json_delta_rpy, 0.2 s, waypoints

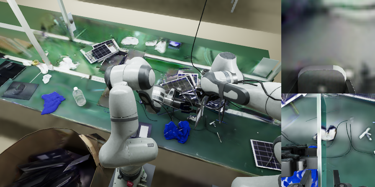R 460 -28 268, 0 0 -100, 0 -100 0, 32. L 460 -17 172, 0 -100 0, 0 0 100, 64. Camera -236 155 1135, 58 18 -79, 30 -95 0

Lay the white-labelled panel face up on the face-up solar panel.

{"right": {"position": {"x": 0.2, "y": 0.6, "z": -6.6}, "rotation": {"roll": 0.0, "pitch": 0.0, "yaw": -0.4}, "grip": 0.00}, "left": {"position": {"x": 0.1, "y": 0.0, "z": 0.0}, "grip": 0.28}}
